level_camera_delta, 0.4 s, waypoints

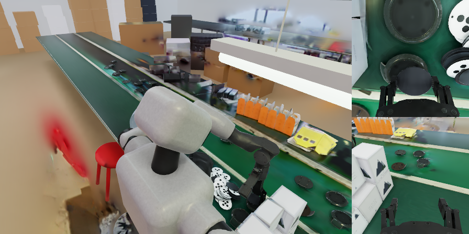R 436 643 196, 54 28 80, 83 1 -56, 72. L 365 824 616, 0 100 -6, -66 4 75, 61. Camera 868, 0 52 85, 100 0 0

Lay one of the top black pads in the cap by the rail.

L508508490501500497494
